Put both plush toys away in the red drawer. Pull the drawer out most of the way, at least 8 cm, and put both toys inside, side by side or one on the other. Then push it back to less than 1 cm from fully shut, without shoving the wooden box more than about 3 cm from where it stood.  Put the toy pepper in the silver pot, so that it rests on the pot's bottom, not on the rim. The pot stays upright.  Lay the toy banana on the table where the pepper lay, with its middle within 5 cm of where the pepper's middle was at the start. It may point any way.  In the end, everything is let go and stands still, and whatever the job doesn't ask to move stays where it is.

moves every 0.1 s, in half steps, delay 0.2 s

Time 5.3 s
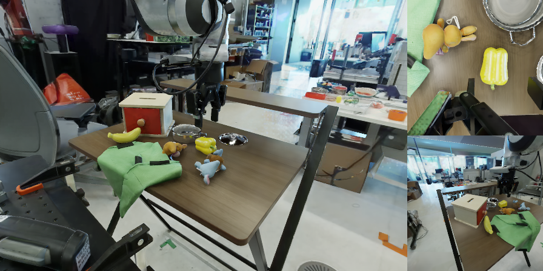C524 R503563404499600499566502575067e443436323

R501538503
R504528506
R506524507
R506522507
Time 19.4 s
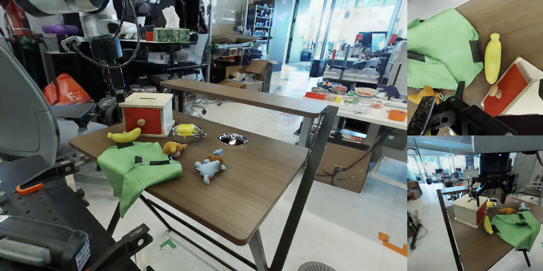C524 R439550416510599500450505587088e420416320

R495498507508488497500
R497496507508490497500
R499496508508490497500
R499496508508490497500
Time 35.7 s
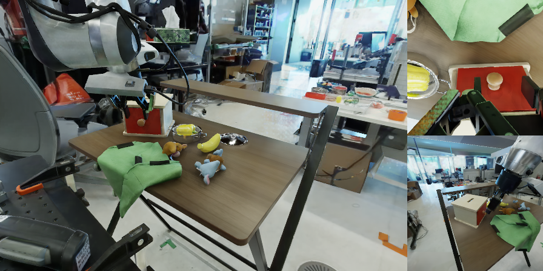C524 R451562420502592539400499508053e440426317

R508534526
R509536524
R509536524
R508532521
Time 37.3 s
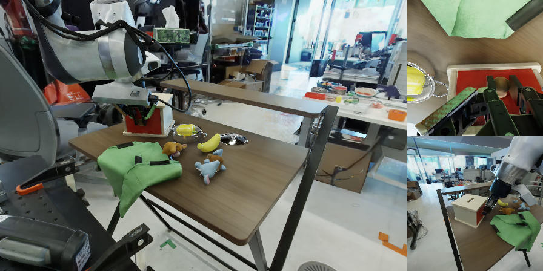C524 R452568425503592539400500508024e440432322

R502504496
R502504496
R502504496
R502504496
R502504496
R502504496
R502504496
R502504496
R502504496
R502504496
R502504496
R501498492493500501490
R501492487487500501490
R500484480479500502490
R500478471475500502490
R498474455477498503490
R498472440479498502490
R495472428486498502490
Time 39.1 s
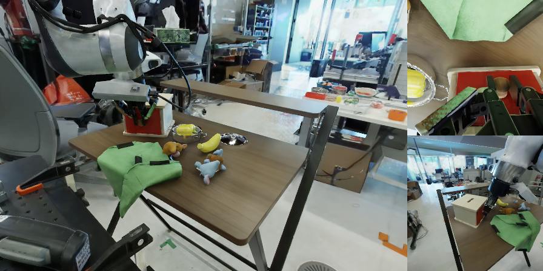C524 R452568423503595532400500508024e441431320

R492472415490500502490
R489472406491500500490
R488472403494500499490
R488472423
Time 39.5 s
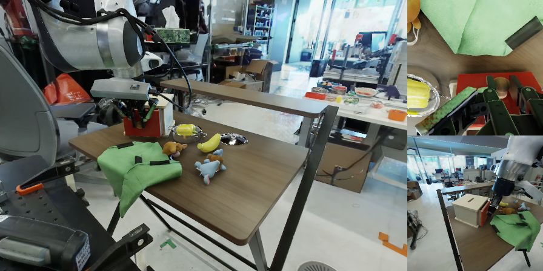C524 R452568416502596527400500508024e442429318

R490472430
R491472437
R491472441
R492472448
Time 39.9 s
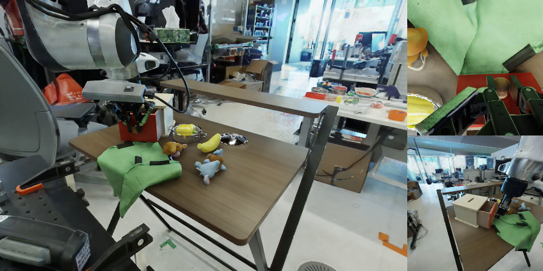C524 R452568408502597526400500508024e441425315

R492472453
R493472457
R494472460
R494470460
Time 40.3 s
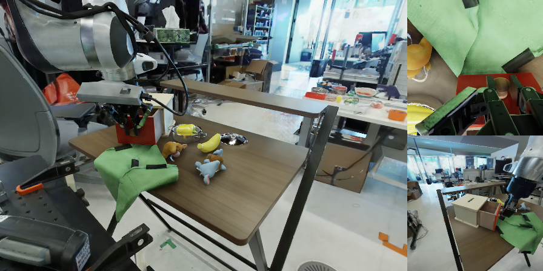C524 R451568403502597525400500508024e440423313

R494470460
R494472464
R493472471
R495472476
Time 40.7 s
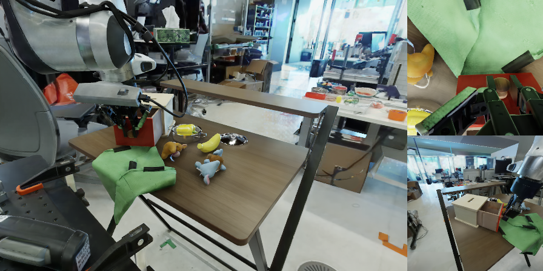C524 R451568400502597525400499508024e440422312

R496472481
R495472482
R495472482
R495472487
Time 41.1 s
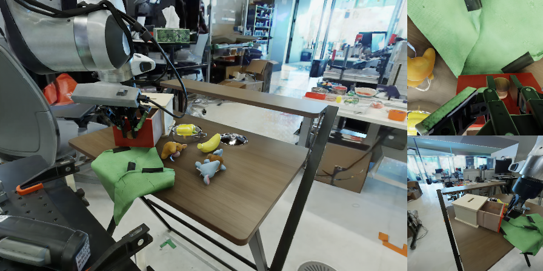C524 R451568399502597525400500508024e439421311

R497476492
R497482497
R499490502
R498498504
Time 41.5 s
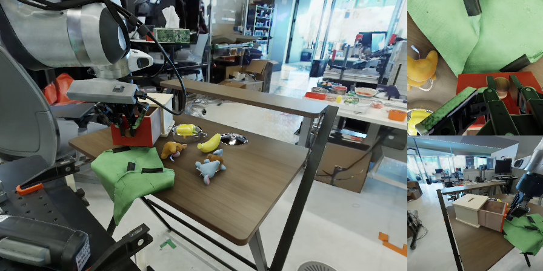C524 R451565397503597525400501508024e438419310

R500504504
R500506504
R500506504
R500506504
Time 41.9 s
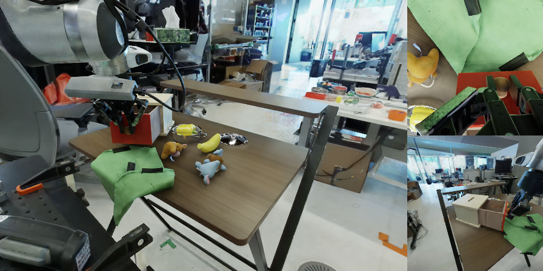C524 R450564396503597526400501508024e437417309

R498506504
R498506504
R498506504
R498506504
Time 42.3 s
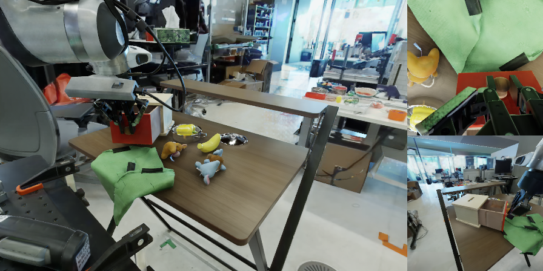C524 R451564396503597526400501508024e437417309

R498506504
R500506504
R500504504
R502502505
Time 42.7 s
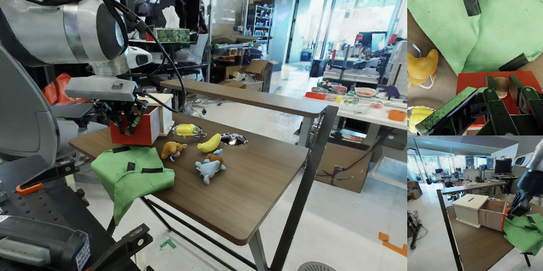C524 R450564396502597526400500508024e438418309

R500500504
hold
hold
hold
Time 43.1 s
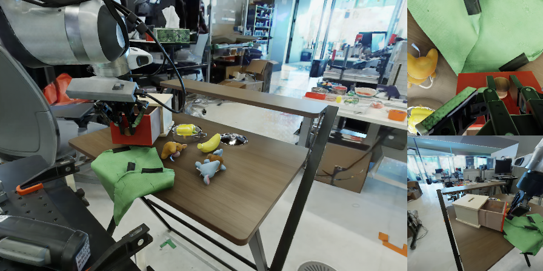C524 R450565397502597526400500508024e438418309

hold
R500508500
R500516500
R500522500
R500526500
R502520501
R502512501
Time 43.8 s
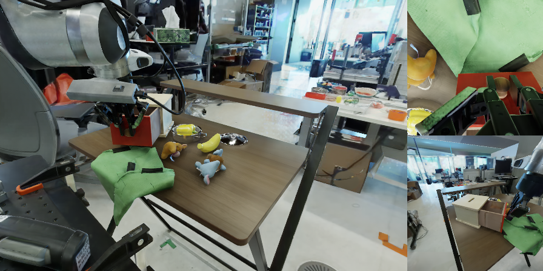C524 R450567397502597525400500507024e438419310

R502506501
R503504499
R503504499
R503502499
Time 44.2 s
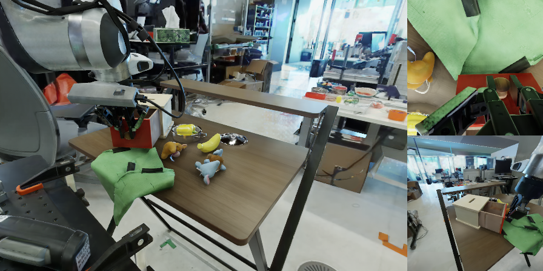C524 R450568397502597525400500507024e438420311

R503502499503502499525
R503500499502502501525
R503500499502502501525
R502500495500502500516
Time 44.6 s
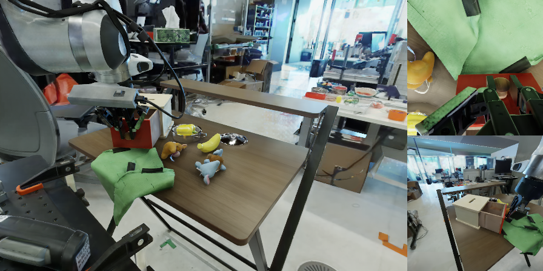C524 R450568398502597526400500507032e438420312

R502502495500502500507
R502502495
R500502496
hold
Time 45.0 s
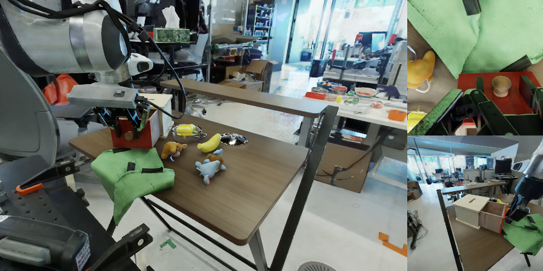C524 R451568397502596526400500508048e438420312

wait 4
R498478490
R498456484
R507420470497502501540
R518388453496504500540
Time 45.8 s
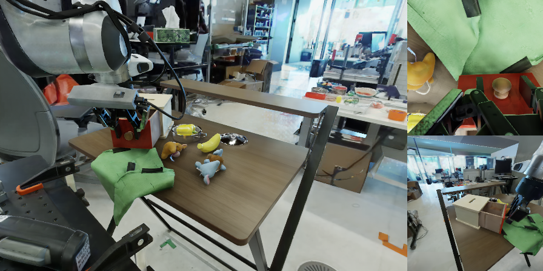C524 R450568397502596527400500508048e438419310

R550406446489512500537
R575436444485518500527
R584468450482522501518
R584488463482522505509
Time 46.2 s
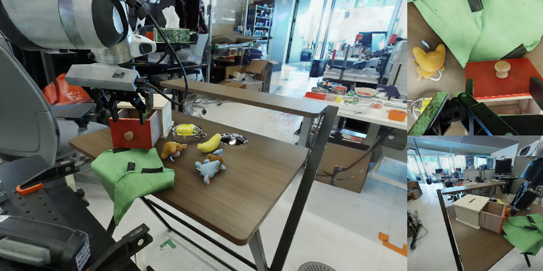C524 R456555394503596527401499515080e439414301

R587496475482524505500
R590496485483524508500
R594500491485526509500
R595504494485526509500
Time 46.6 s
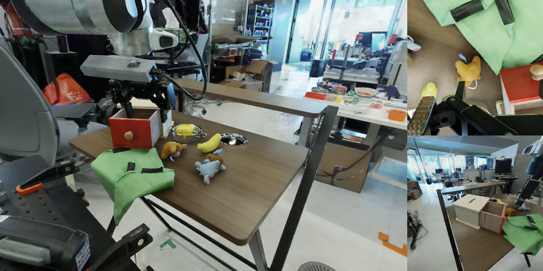C524 R470554388505598519404500528088e439413297

R595508494485528509500
R595510494487530510500
R594508496488530508500
R590508498488530508500
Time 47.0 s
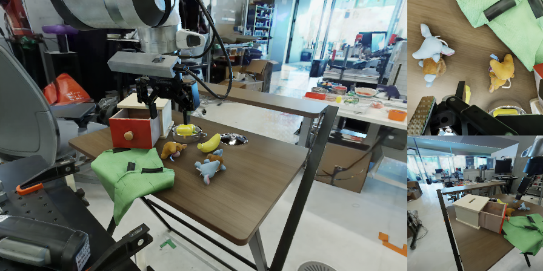C524 R485554385506599512409501541088e443415297

R562506503490522509500
R552506506490520509500
R545506507490518509500
R544504504490518507500
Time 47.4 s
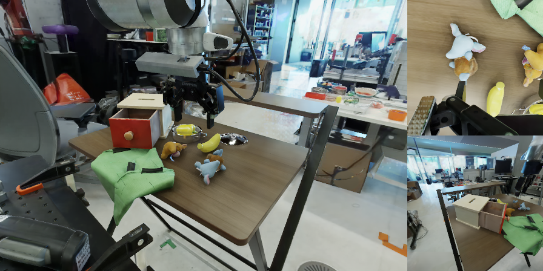C524 R497555383507599508415502552088e446419298

R541504505492518508500
R533504504492516508500
R522502505494512508500
R515502506494510508500
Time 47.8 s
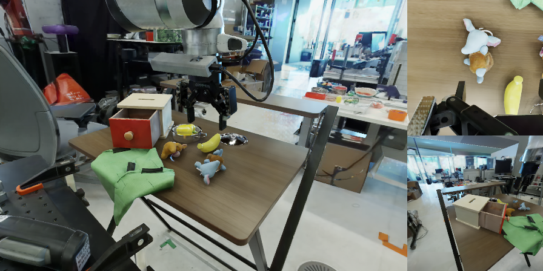C524 R505555383507600504419504559088e448421300

R511502505495508507500
R511500505495508507500
R512500503495508507500
R512500503494508508500
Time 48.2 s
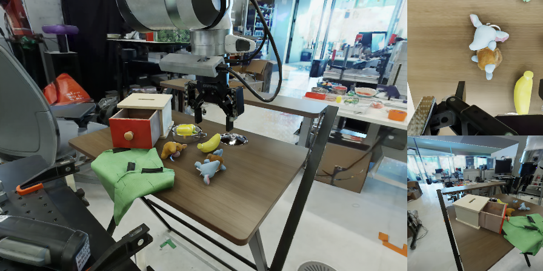C524 R508556383508600503421504562088e450423300

R510500502494508508500
R505500504494506508500
R498502505497504507500
R493500506497504507500
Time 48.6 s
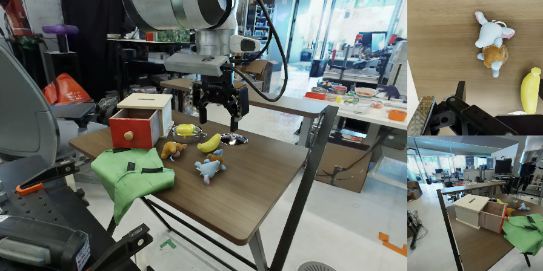C524 R511556382508600501423505564088e450424301

R491500505497502507500
R491500505497502507500
R493498506497502507500
R494498504498502505500
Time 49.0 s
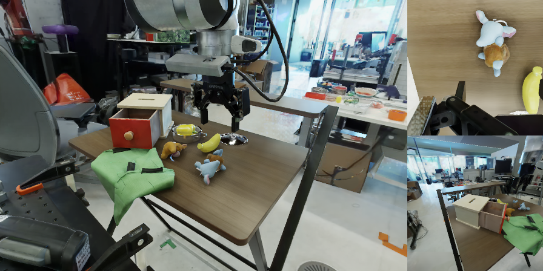C524 R511556382507600501424505564088e450425301

R497500503
hold
hold
hold
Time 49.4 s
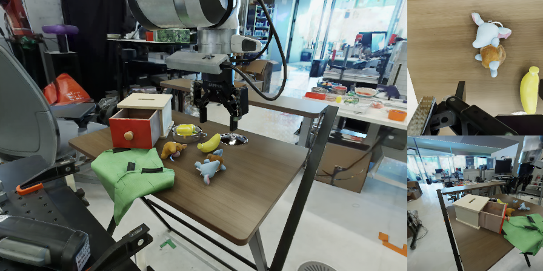C524 R510556383505600500425504566088e450425302

hold
hold
hold
hold
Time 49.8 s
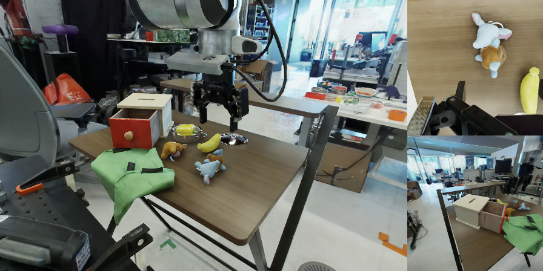C524 R510556383505600500424504565088e451425302

R502516501501498503463
R506534501504498506464
R508552501504498506467
R510560502504500506477
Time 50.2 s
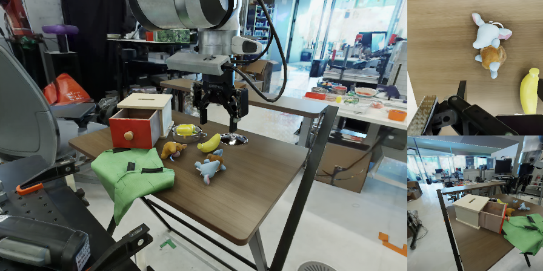C524 R510557383504600500423503564075e451426303

R509558504505500504487
R509544509
R510534513
R510526513505500498500
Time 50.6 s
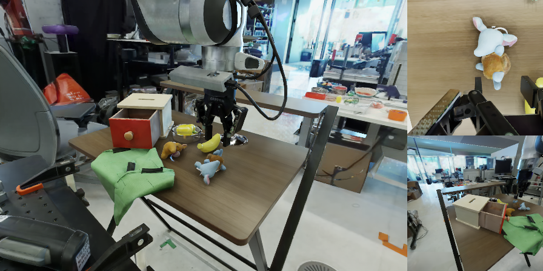C524 R510566382500600499423501564052e454430304

R510524513506500496500
R509522510506500496500
R509522510504500495500
R509524510504500495500
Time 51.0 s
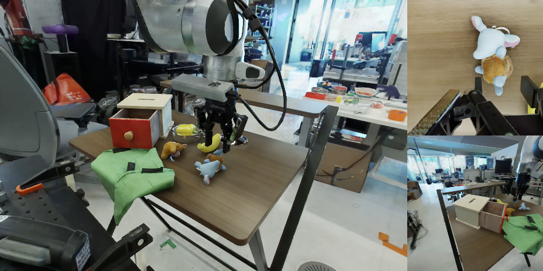C524 R510569382499600500423500564052e456433304

R509520510504500495500
R509514510504500495500
R509510509504500495500
R509504509505500493500
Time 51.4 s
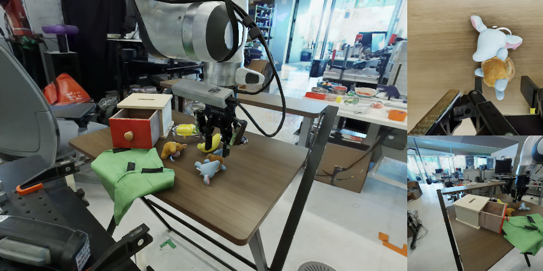C524 R510572382499600499424499564052e457435305

R509504509505498493500
R508502508504498495460
R506504507504498495460
R505504504502498495460
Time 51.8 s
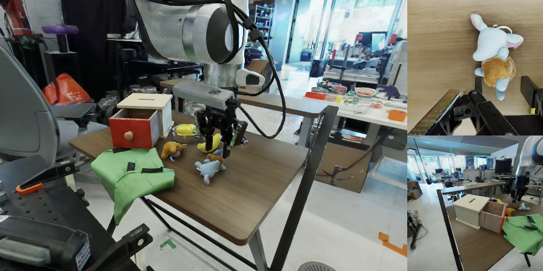C524 R511572383499600500424499564049e457435305

R504504502502498496461
R501502498499500497472
R499500497500502500482
R499498497500502500491
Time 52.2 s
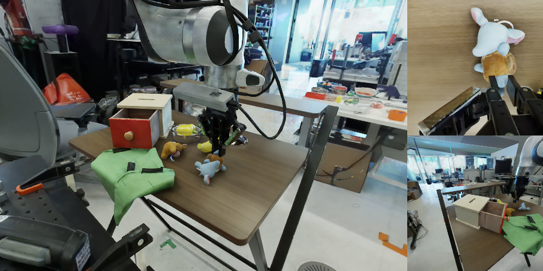C524 R511572383501600502423499564009e457436305

R499498497500502500491
R499498497500502500491
hold
hold
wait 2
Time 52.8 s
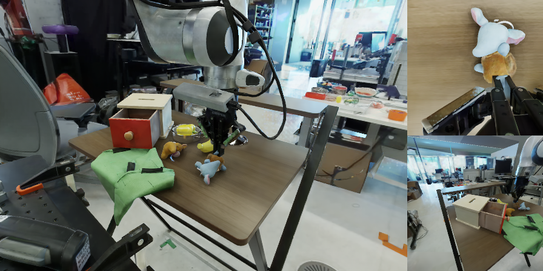C524 R512572383501600502423500564009e457436305

hold
hold
hold
hold
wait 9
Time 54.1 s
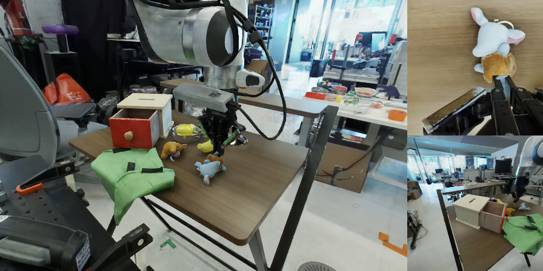C524 R511572383501600502423500564009e457435305

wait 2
R499476502
R499450502
R498408499
R493374495497504501491
R478366495495516502491
R462372496495528502491
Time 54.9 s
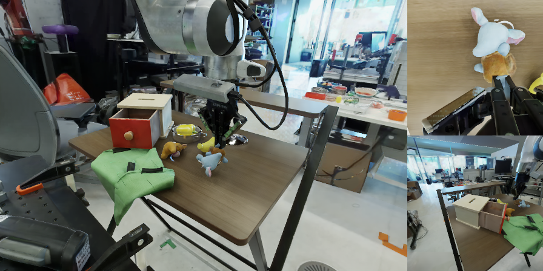C524 R513563385503600503423500564009e454430303

R445412500497540503491
R437450505497548503491
R433480508497552503491
R437494509497554503491
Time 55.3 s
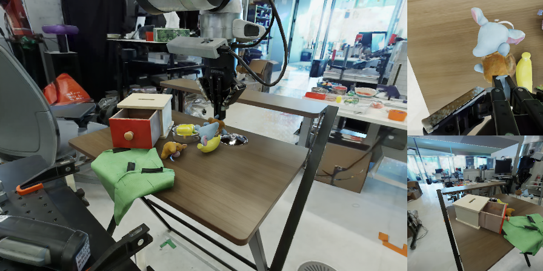C524 R509546386505600503435501576009e447421301

R442494512497556501491
R448492514498556499491
R451488516498556499491
R451486518501556498491
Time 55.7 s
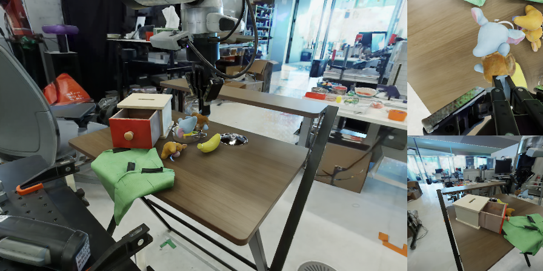C524 R500546388506600499457503590009e442418303

R451486518501556498491
R451486518501556498491
R451486518501556498491
R448488519501558498491
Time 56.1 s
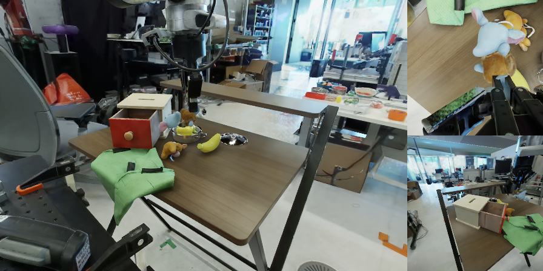C524 R493545390508600497484504599009e437415306

R448488519500558500491
R448488519500556500491
R449486517498556499491
R448486514497556501491
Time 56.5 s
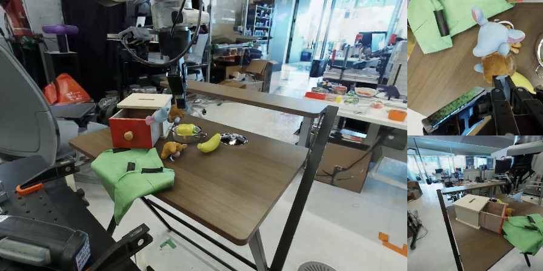C524 R486544393510599496512502599009e432414308

R446486513497556501491
R446486513497556501491
R446486513496556500491
R443486514496556500491
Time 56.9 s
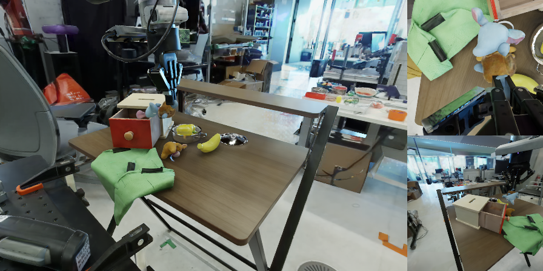C524 R479543396510599495539501592009e428413310

R443486516496558500491
R444486517497558501491
R446486518497556501491
R447486520497556501491
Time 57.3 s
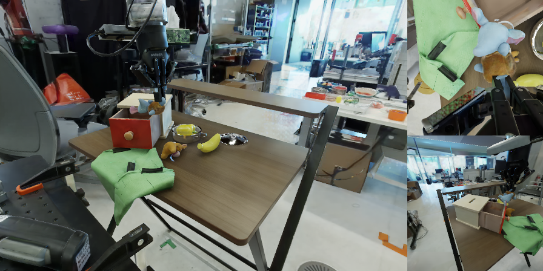C524 R471542398510599491563500577009e425412312

R447486520497554501491
R451486522497552503491
R461486520497540503491
R468486519497534503491
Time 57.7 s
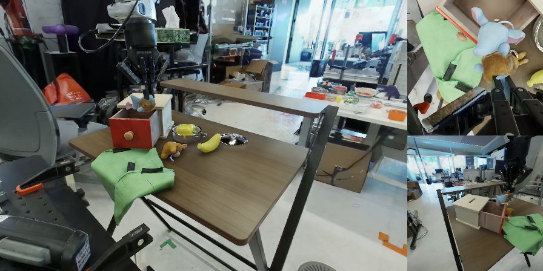C524 R464541400510599489582498558009e422411313

R472488518497530503491
R473490516497528503491
R473490516497526503491
R477490516496520505491
